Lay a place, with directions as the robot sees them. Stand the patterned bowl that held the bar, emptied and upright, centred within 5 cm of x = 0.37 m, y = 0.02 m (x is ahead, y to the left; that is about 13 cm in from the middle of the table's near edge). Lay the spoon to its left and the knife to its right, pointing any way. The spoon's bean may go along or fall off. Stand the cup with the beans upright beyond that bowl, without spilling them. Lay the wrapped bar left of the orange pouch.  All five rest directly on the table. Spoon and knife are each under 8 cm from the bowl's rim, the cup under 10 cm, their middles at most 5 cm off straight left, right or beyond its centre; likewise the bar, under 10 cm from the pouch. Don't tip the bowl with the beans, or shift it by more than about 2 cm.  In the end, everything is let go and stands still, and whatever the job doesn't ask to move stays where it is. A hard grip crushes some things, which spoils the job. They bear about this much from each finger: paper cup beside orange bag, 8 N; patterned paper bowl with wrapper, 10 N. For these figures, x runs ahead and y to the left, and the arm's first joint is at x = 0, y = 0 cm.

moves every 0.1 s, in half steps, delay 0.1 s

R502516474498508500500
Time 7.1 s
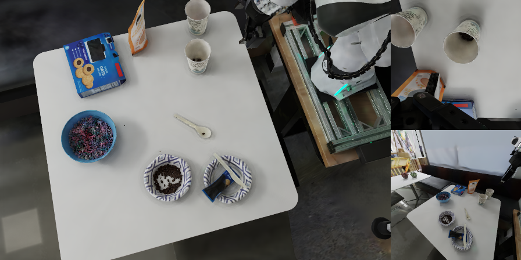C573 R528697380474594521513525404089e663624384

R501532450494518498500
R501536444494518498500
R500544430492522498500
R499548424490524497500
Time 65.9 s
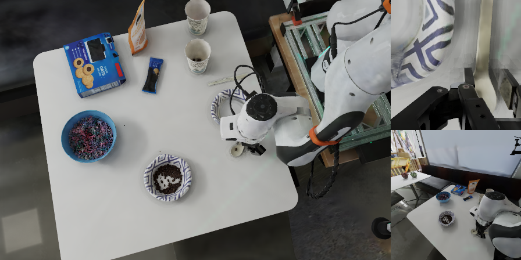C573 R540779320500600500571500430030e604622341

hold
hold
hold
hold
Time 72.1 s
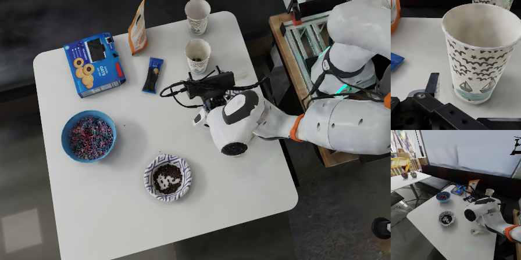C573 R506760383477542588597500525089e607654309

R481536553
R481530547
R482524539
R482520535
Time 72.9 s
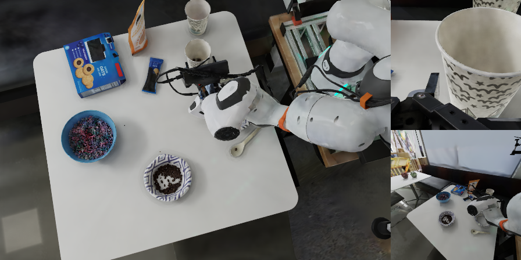C573 R503764393479543588597499524089e601658309

R486514525
R486514527
R489512521
R489512515
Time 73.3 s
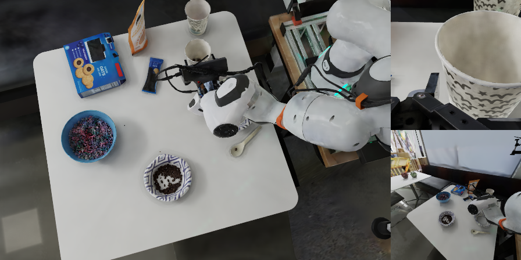C573 R502765396479543588597499524089e599658309

R491510511
R492510507
R492510507
R492510507
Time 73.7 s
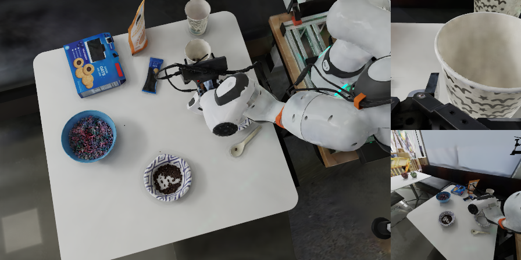C573 R502765396478543588597499524089e599659309

R493508510
R496506508
R498506504
hold
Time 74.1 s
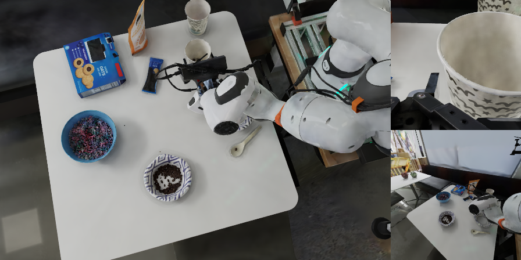C573 R501766397476542588597500526089e599661308

hold
hold
hold
hold
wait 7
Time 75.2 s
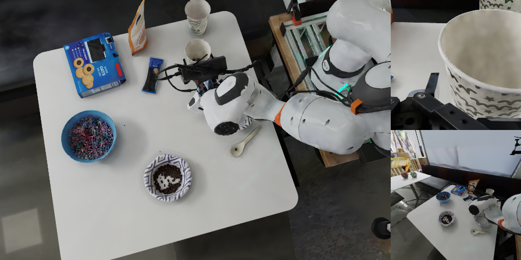C573 R501766397476542588596500526089e598662308

R502498500498500500493
R502498500498500500493
R502498500498500500495
hold
hold
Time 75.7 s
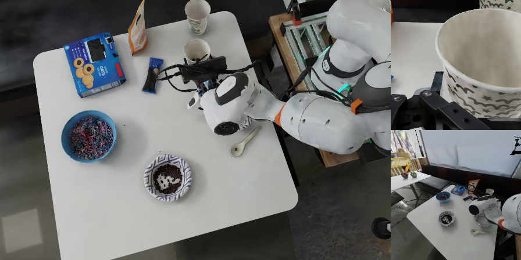C573 R501766397476542588596500526082e598662308

hold
hold
hold
hold
